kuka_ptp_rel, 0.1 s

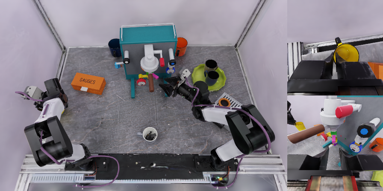R joints 24 87 30 57 -27 -1, 348 -64 177, 63 78 0, 78 -63 -1, 37. L joints 23 79 43 -17 -46 -43, 242 520 99, 10 81 -57, 99 -14 -2, 6. Camera -162 11 952, 49 3 -87, 1 -100 -2

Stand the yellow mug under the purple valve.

R: GRIP(38.0)
L: PTP_REL {A1 0.01, A2 0.10, A3 0.10, A4 -0.02, A5 0.10, A6 -0.04}
L: GRIP(0.0)
